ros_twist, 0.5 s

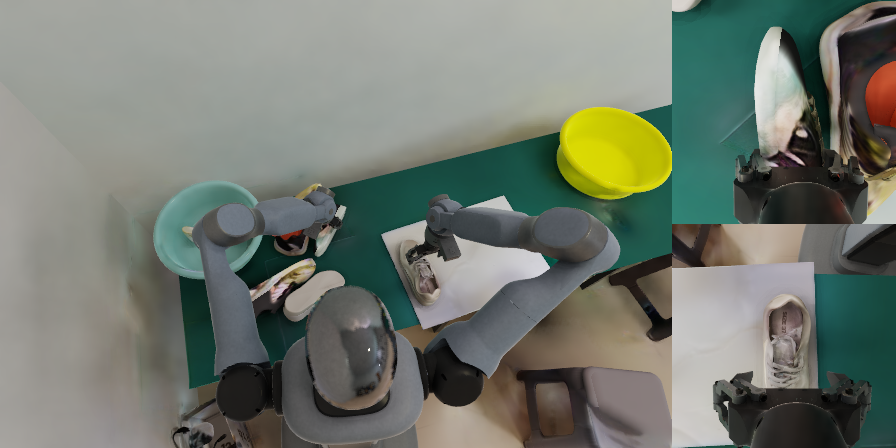R 378 -290 126, 0 2 -100, -18 98 2, 98. L 601 6 34, 32 -10 -94, 51 86 8, 70. Camera -89 23 1331, 46 -3 -89, -9 -100 -2

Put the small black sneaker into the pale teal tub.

right_twist: {linear: {x: 0.000, y: 0.000, z: 0.000}, angular: {x: 0.00, y: 0.00, z: 0.00}}
right_gripper: {position: 0.099}
left_twist: {linear: {x: -0.001, y: 0.002, z: 0.024}, angular: {x: 0.00, y: 0.00, z: 0.00}}
left_gripper: {position: 0.028}
